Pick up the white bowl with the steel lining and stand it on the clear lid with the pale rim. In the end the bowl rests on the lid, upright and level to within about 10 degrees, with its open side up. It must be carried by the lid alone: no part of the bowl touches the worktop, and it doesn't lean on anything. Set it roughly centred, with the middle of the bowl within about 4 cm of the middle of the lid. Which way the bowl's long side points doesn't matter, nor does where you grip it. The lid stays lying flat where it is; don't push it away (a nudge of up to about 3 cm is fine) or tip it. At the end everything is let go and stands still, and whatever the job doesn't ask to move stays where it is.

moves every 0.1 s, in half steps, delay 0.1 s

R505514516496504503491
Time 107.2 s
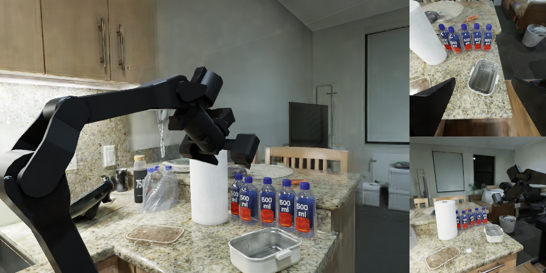C504 R517522402544568559578503438087

R511528531493508505491
R519548553486514509491
R525558565484518509493
R527578578479524514487
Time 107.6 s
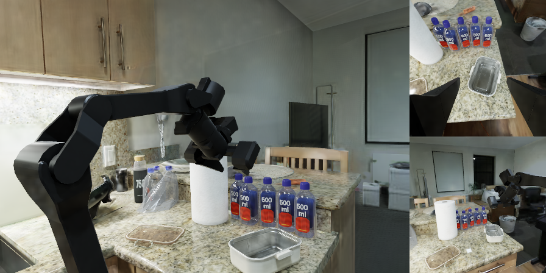C504 R520529410544574551575501433068

R530592584476526515500
R530602581475528516486
R527606578475528516500
R523598564479524514494
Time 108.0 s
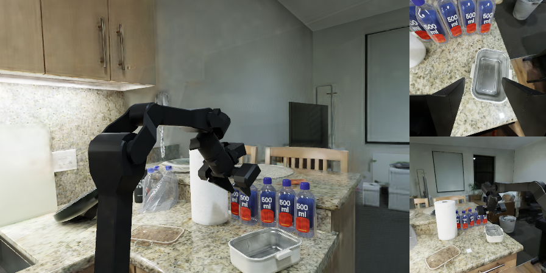C504 R525548426543585529562496421050

R519590553483520511506
R512570538490510506500
R510554528
R505528512
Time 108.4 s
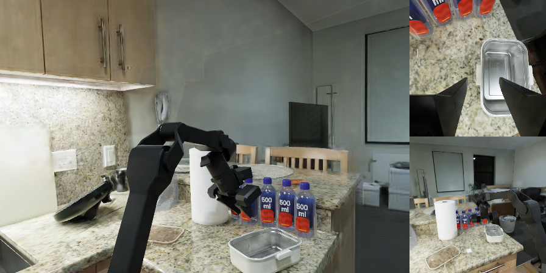C504 R529565435540590515552491415049

R503510504
hold
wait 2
R504516500
R511532501
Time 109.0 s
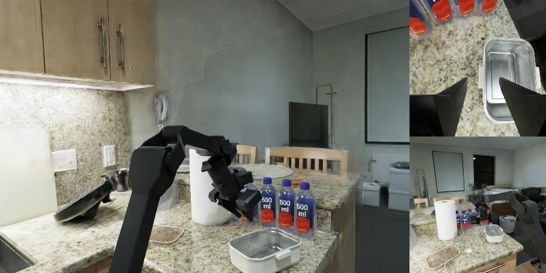C504 R529568436540590515552491415049

R515552501
R519558503
R516556504
R514550503
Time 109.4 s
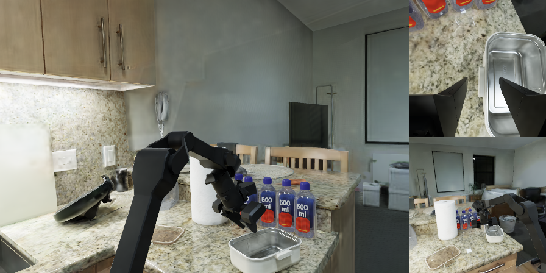C504 R533579436540590515552491415049

R507536504
R505528503
R502514501500502500460
R503506499498502499460
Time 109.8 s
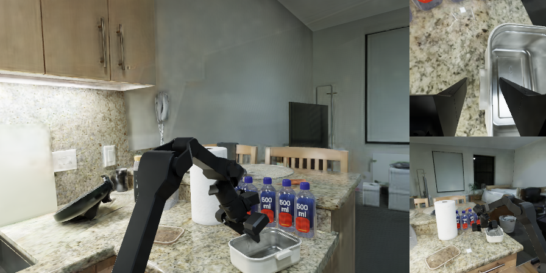C504 R534584437540590515552491415042

R501500498500500500466
R500500500500500500486
R500500500500500500487
R499500502500500500487
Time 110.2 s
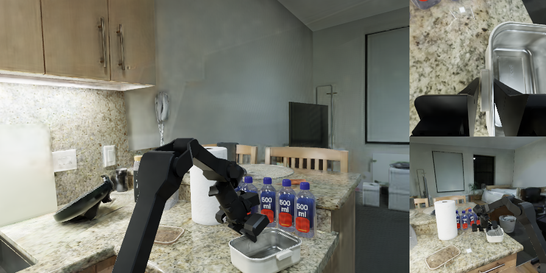C504 R534584437540590515552491415014

R500500500500500500487
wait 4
R497484501
R495468502
R474448511500494500490
R456440520501490498490
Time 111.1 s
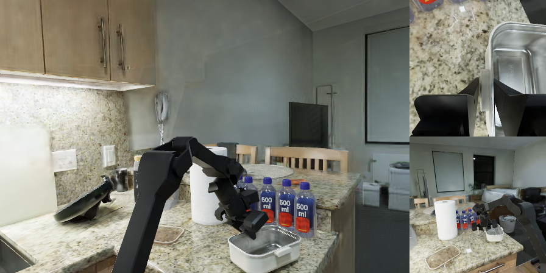C504 R533581437540591515553491415014

R419454534501480498490
R396470542500474500490
R379486545500466500490
R373494544501460498490
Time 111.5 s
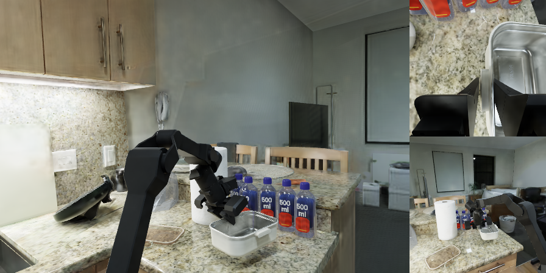C504 R513573446536591522567491426014

R372498541501454498490
R370498540498452499490
R369498539500450500490
R369496537501450498490
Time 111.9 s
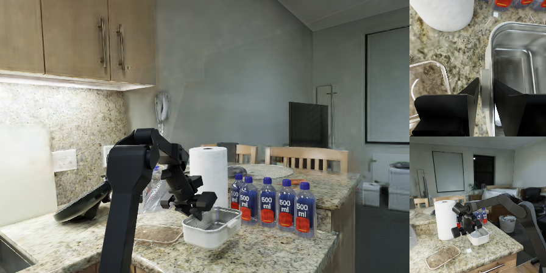C504 R491573455529591531585490448014

R368498536501450498490
R370498536501450498490
R387498533500458500490
R402496532500466500490
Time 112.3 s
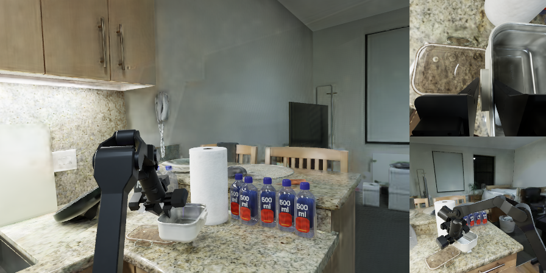C504 R462573464516590540598490484014

R428496525500476500490
R442498519501482498490
R470498509501492498490
R493498505
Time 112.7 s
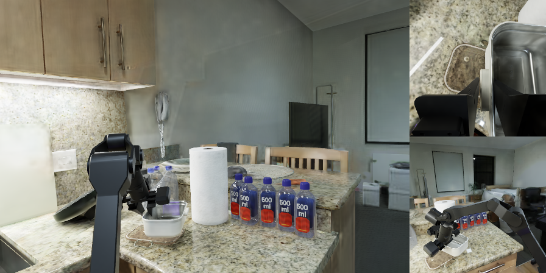C504 R450574469511591541599490496014

R501496503
R502496501
R502496501
hold
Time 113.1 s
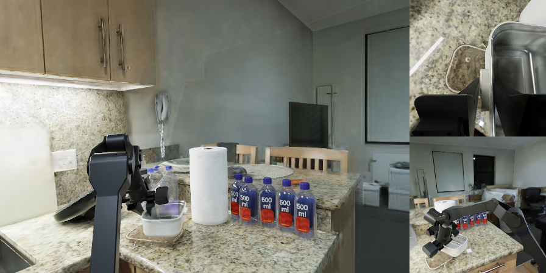C504 R450574469511590541599489496014

hold
R486498506499496502490
R470500514499494502490
R458506521500492500490
R452514522500490500490
R463522519500492500490
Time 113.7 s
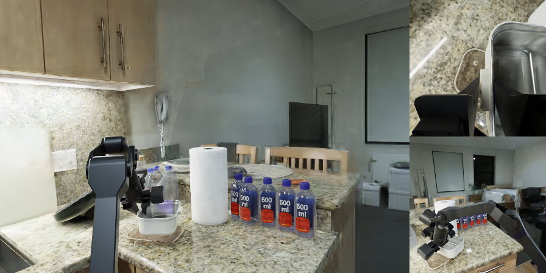C504 R444574472509591541599490500014

R475528514
R488524510
R495518504
R497510501
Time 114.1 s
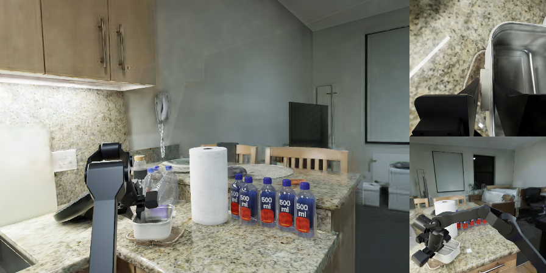C504 R439579475508591541599490503014

R500506500
hold
hold
R500502500500500500522
R500502500500500500522
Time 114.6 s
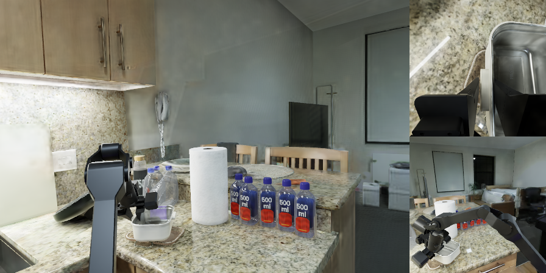C504 R439580475508591542599490503014

R500500500500500500520
hold
hold
hold
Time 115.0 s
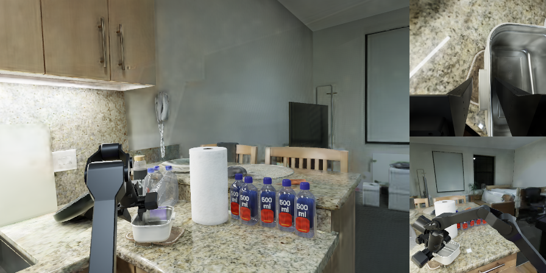C504 R439580475508591542599490503033

hold
hold
R499490497500500500517
R499478493500500500517
R498458487500500500507
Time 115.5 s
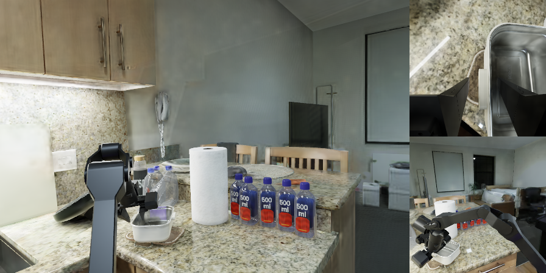C504 R439578474508591542599490503054

R495444484
R496434482
R497430480
R498440483
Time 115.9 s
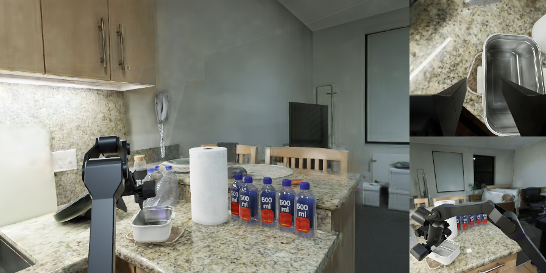C504 R439567472508591542599490503050

R497454485
R499476493
R501492498
hold
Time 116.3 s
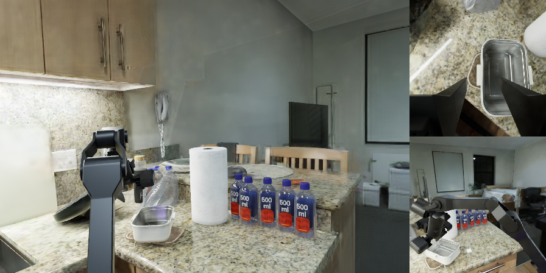C504 R438559469508591542599490503050

hold
hold
hold
hold
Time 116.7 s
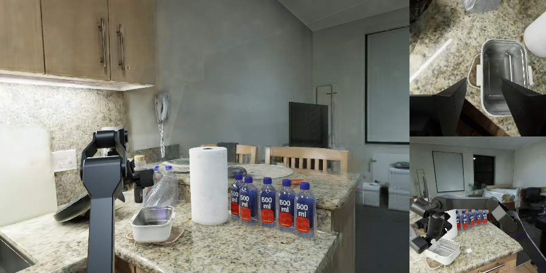C504 R438559469508590542599490503050

hold
hold
hold
hold
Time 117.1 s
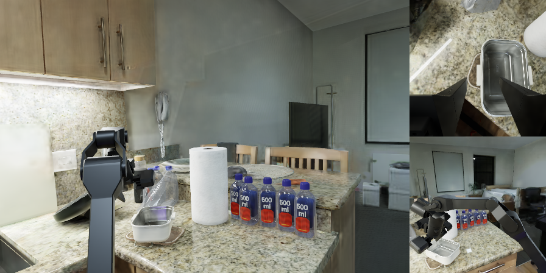C504 R438559469508591542599490503050

hold
hold
hold
hold
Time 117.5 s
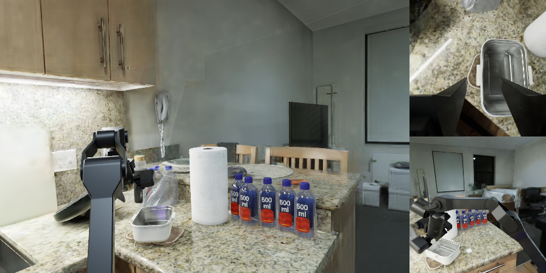C504 R438560469508591542599490503050

done
